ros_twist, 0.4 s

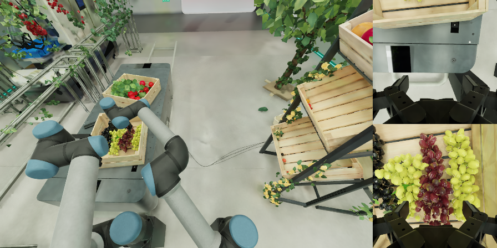R 561 457 181, 10 9 -99, 2 -100 -8, 85. L 241 471 310, -1 -2 -100, 2 -100 1, 85. Camera -53 -35 978, 65 4 -76, 3 -100 -3

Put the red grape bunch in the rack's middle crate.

right_twist: {linear: {x: 0.045, y: 0.007, z: -0.205}, angular: {x: 0.00, y: 0.00, z: 0.02}}
right_gripper: {position: 0.085}
left_twist: {linear: {x: 0.000, y: 0.000, z: 0.000}, angular: {x: 0.00, y: 0.00, z: 0.00}}
left_gripper: {position: 0.085}
